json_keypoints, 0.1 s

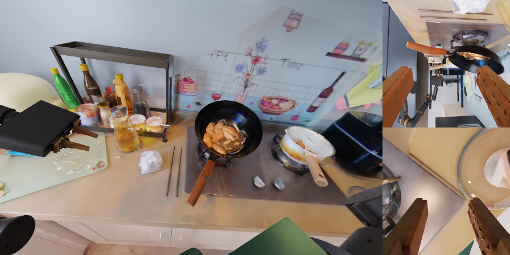R 128 -823 190, 10 -13 -99, -97 -23 -7, 27. L 530 122 198, -28 -84 -47, 95 -32 0, 42. Base. Head -24 42. Camera 183 -20 513, 67 -37 -65, -39 -91 12
{"right": {"points": [115.1, -807.2, 308.3, 150.7, -817.2, 191.7, 104.7, -828.1, 188.3]}, "left": {"points": [564.5, 222.3, 254.7, 559.9, 112.0, 198.3, 501.0, 131.9, 198.5]}, "base": [0.0, 0.0, 0.000], "head": [-0.419, 0.735]}

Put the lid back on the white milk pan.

{"right": {"points": [78.7, -822.8, 288.1, 117.1, -832.6, 171.7, 65.1, -844.8, 167.9]}, "left": {"points": [564.5, 222.4, 254.9, 560.0, 112.1, 198.4, 500.9, 132.0, 198.5]}, "base": [0.0, 0.0, -0.001]}
